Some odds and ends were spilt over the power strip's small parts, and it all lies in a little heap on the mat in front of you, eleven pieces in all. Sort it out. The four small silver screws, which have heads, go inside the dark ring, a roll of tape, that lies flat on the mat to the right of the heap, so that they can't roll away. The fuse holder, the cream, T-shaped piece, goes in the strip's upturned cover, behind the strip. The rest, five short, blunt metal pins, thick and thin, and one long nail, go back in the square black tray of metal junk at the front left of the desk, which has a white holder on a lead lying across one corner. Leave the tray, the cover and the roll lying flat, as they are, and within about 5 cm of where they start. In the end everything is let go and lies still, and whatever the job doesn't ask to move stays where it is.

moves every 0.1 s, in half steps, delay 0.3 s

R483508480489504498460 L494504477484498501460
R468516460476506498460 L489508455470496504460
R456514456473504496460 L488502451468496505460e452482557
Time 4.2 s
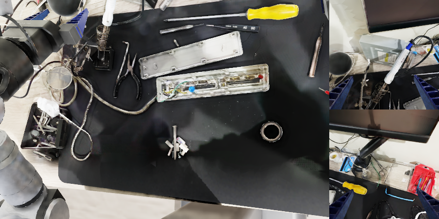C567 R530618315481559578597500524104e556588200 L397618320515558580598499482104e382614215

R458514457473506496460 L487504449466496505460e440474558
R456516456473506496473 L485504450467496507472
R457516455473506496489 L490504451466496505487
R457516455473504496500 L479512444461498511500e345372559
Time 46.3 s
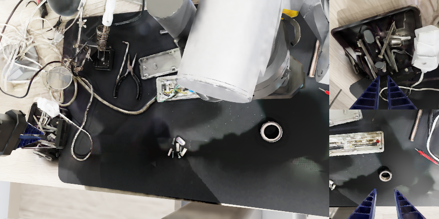C567 R492635271500600500600500497031e550569249 L343660256501600500551500586014e325536222

L551496487500498500500
L569494485
L571494486499498498500
L574494488
L574496488502500499500
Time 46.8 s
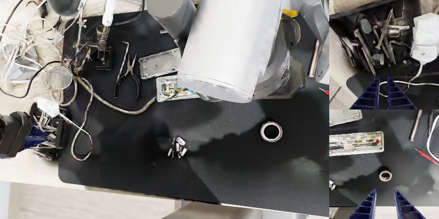C567 R492635271500600500600500497031e550569249 L349660254500600500550500587014e325536223

L574496488502500499513
L574498488499498498513
L573500490499498498508
L571502493
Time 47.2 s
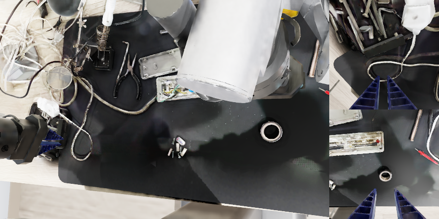C567 R492635271500600500600500497031e550569249 L363659251500600500548500588017e325541224

L571504493
L572506495501498497500
L571508493e520580514
L571508491500498500500e527584516
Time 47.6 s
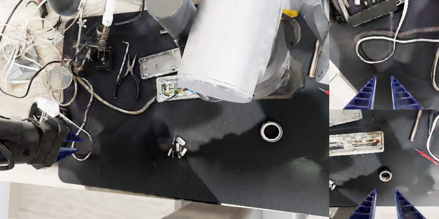C567 R492635271500600500600500497031e550569249 L378659249500600500547500588027e326551228

L573508492
L572508495499498498500
L570508493
L568510494
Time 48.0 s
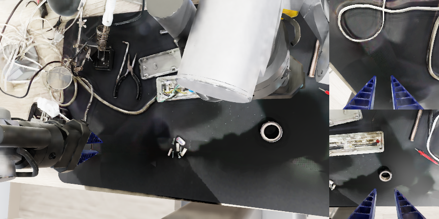C567 R492635271500600500600500497031e550569249 L392661248500600500545500589027e331567232

L570510493500498500500
L568510494e558564516
L568510494500498500500e560558516
L565510493
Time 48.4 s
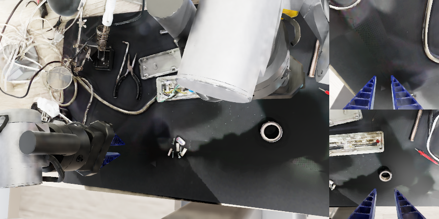C567 R492635271500600500600500497031e550569249 L407662247501600500543500590027e341581237

L539506495
L531504498500498500500
L535506499
L537506496e534506526
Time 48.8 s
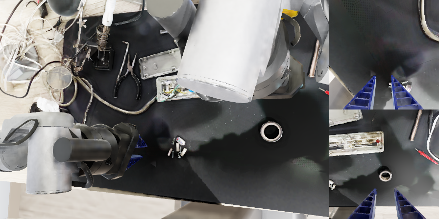C567 R492635271500600500600500497031e550569249 L420664245501600500542500591027e353592241

L527506497e524498528
L523504499
L520504497
L515504499
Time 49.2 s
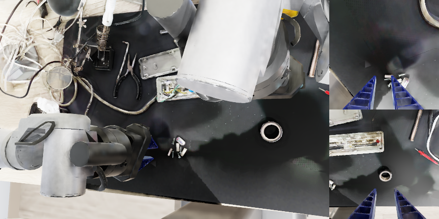C567 R492635271500600500600500497031e550569249 L427665245500600500541500591027e359595244

L513502500e511490521
L512502498e511488526
L513502500
L512502498
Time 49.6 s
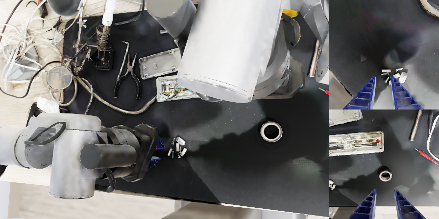C567 R492635271500600500600500497031e550569249 L431665245501600500541500591027e363595247

L508502497
L504502499e504492511
Le502490512
hold
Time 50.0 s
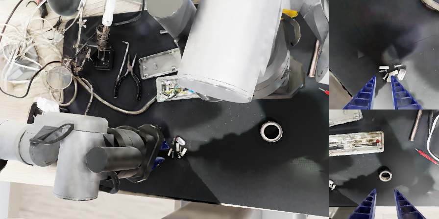C567 R492635271500600500600500497031e550569249 L433665245501600500541500591027e365594250

hold
hold
L499514498
L499526498500506500500
